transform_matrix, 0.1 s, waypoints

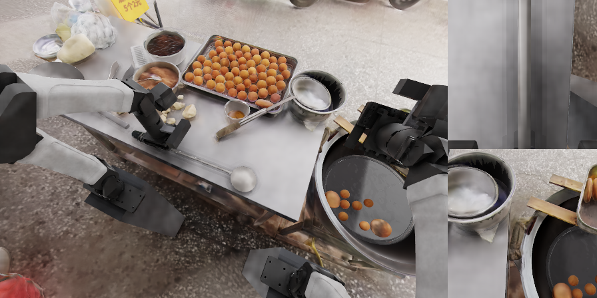R 336 -298 512, 72 1 -69, 1 -100 -1, 73. L 200 256 305, -5 -23 -97, -100 -2 5, 21. Camera -13 -90 946, 41 19 -89, 42 -91 0
right matrix: 0.689 0.008 0.725 0.336 -0.002 -1.000 0.013 -0.298 0.725 -0.010 -0.689 0.512; gripper: 0.073
left matrix: 0.034 -0.998 -0.046 0.200 -0.972 -0.022 -0.233 0.256 0.232 0.053 -0.971 0.305; gripper: 0.021

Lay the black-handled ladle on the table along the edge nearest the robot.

right matrix: 0.690 0.008 0.724 0.336 -0.002 -1.000 0.013 -0.298 0.724 -0.010 -0.689 0.512
left matrix: 0.027 -0.999 -0.020 0.208 -0.967 -0.022 -0.252 0.253 0.252 0.026 -0.967 0.307; gripper: 0.042
